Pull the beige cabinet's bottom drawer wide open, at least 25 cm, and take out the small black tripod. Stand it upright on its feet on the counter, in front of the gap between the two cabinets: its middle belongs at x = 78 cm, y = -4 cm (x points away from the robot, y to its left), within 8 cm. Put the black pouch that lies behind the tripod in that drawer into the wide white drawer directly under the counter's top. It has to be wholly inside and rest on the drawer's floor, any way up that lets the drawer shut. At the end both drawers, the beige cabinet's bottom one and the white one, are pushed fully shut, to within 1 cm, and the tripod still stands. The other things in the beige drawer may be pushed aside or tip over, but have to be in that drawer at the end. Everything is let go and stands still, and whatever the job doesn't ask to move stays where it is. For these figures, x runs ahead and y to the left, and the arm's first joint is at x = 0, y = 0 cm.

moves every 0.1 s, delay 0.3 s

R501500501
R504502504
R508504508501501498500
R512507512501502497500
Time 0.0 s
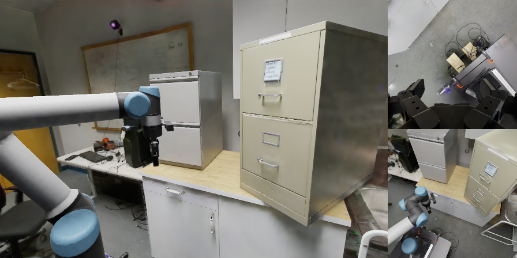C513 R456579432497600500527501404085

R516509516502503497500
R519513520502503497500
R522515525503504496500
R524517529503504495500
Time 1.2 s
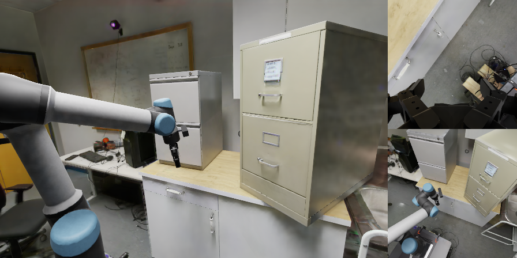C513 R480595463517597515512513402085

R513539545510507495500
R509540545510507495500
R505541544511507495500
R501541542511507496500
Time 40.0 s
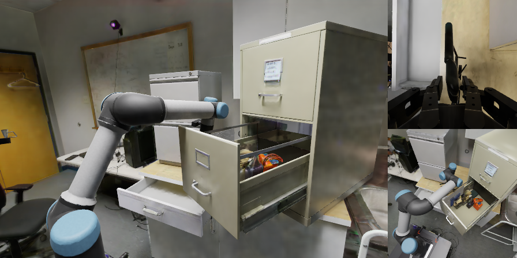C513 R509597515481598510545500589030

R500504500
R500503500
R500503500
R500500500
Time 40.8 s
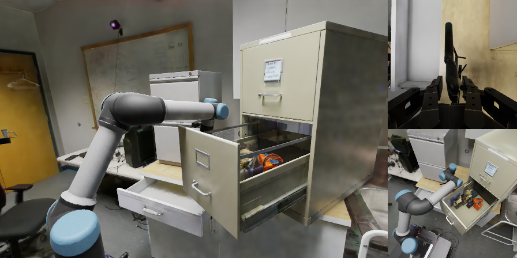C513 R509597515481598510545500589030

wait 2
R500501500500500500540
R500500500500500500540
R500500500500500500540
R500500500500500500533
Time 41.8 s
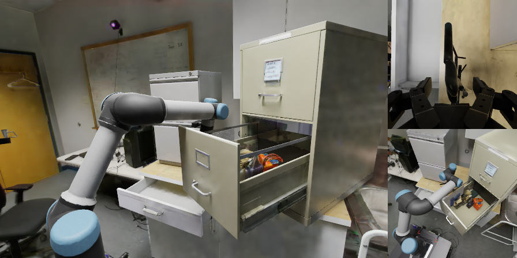C513 R509598515481598510545500589071

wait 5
R504478498
R508455495
R512441490500502500488
R513442485500505499488
R513451480500512499489
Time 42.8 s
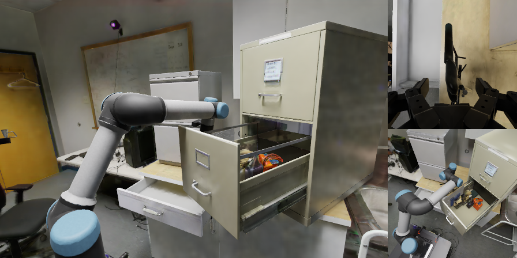C513 R510591514481598509545500590072

R512458476500518499500
R512463473500522499500
R511464471500522499500
R511465470500522500500
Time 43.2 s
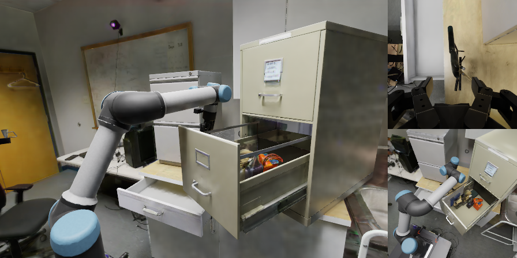C513 R515573507483598511558501581060

R510466469500522500500
R511466469500522500500
R510466470499521499500
R511466470499521499500
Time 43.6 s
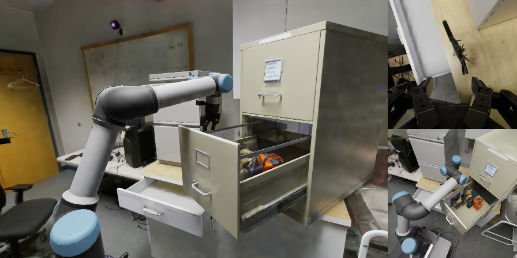C513 R518563498486598515576501565060

R511465470499522499500
R511464469500522499500
R510464469500522499500
R510464469500522499500
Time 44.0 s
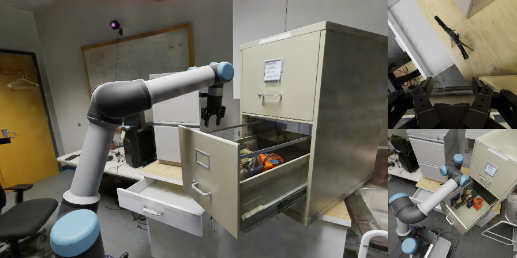C513 R522552487491598516591502542060

R511464469500522499500
R511464469500522499500
R511465469500521499500
R510465469500522499500
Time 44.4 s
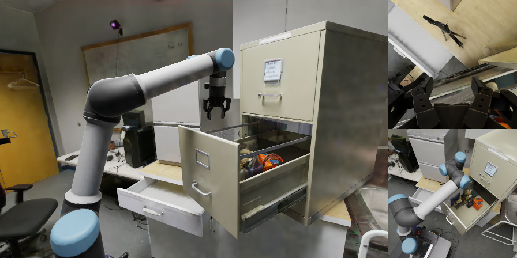C513 R527541477496598517599502515060

R510465469499522499500
R510464469499522499500
R510464469499521499500
R511466470500522500500
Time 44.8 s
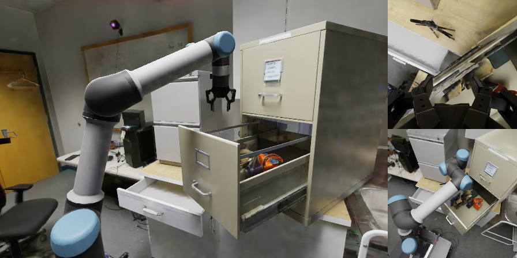C513 R531530466501599517599501487060

R511467470500522500500
R511468470500522500500
R511468469499522499500
R507480480499514499500
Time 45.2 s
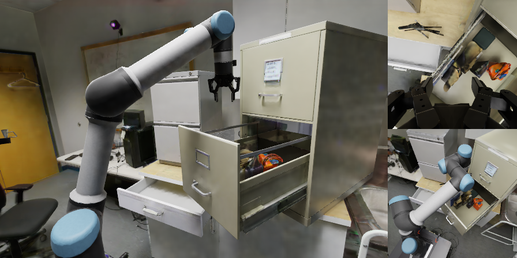C513 R535518456505599515592501461060

R504491491500506500500
hold
R500498499
R500498499
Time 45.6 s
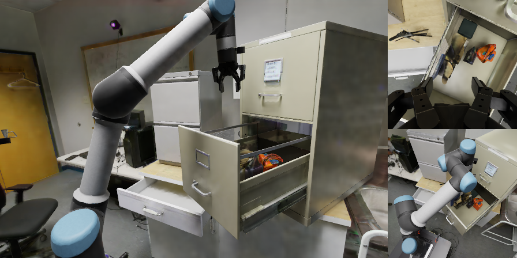C513 R538510448509599513583500445060

R500498499
R500498499
hold
hold
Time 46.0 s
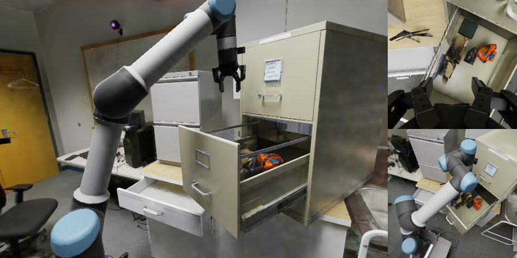C513 R538510448508599513583501445060

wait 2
R502505499499501500500
R508518498498503501500
R517538495497506503500
R523557492497509504500
R524574487495511506500
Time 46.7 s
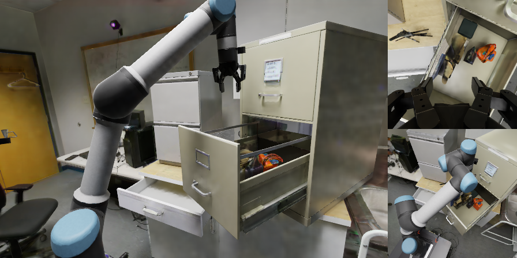C513 R539512448508599512582500443060

R521587483494513506500
R515595479493513507500
R507598476494514506500
R498597474494513506500
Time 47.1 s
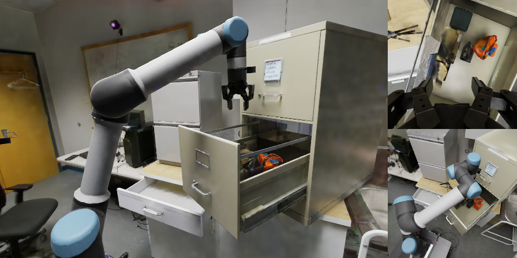C513 R548542443501600505573502432060

R491589474494512505500
R487576477494510504500
R486557481495508503500
R490536488497505502500
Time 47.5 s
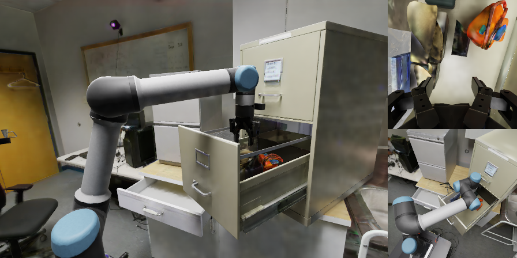C513 R548573435494600498562502422060

R495515494
R499503498
hold
hold
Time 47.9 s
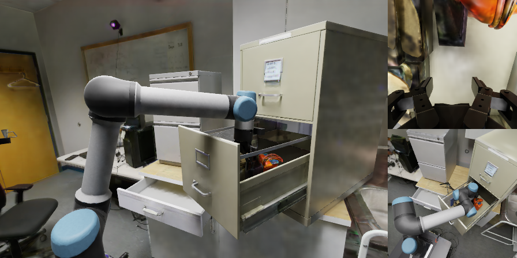C513 R545589430491599494556500417060

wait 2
R504503503
R508506506500501500500
R511509508
R511510509500502500500
R512510510
R512510510500502500500
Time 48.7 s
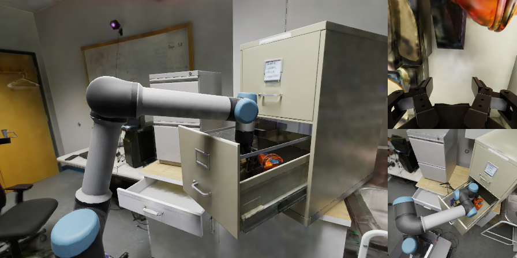C513 R547591431491599494555500417060

R509507508
R509508508
R510508509500501500500
R512511510
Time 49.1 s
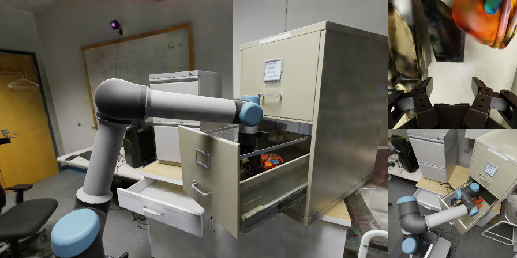C513 R550594434491599494553500415060

R512510510501502500500
R512511510
R512510511500502500500
R509509509
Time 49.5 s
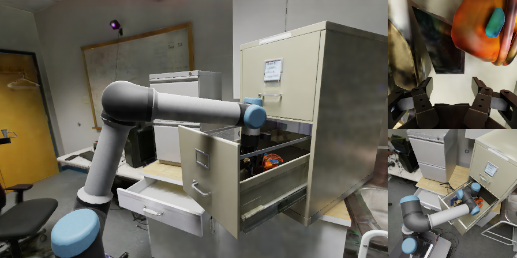C513 R554596436491599494552500415060

R507507507
R505506505
R504505505501500500487
R503504505501500500487
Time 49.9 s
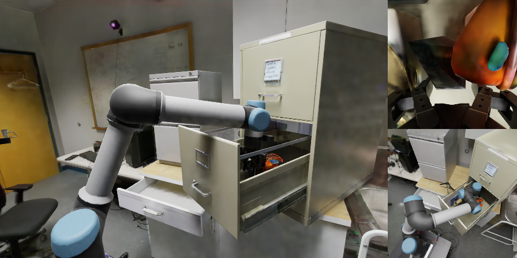C513 R557599438491599494550499414060

R502503504500500500460
R501502503500499501460
R500502502500499501460
R500502502500499501464
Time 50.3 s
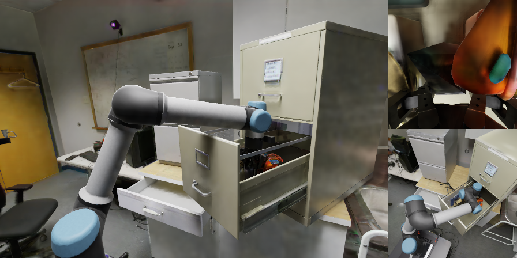C513 R558600439491600495550500414046

R500503502500500500466
R500502501500500500466
R500502501500500500466
hold
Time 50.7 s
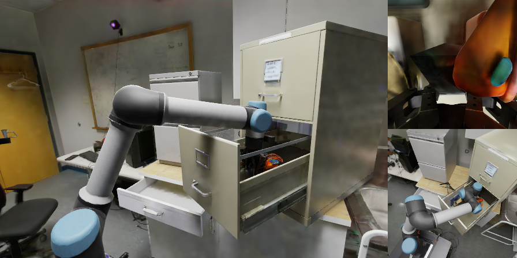C513 R559600440491599495551500414034

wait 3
R494493497
R488485494
R477468487
R470456483
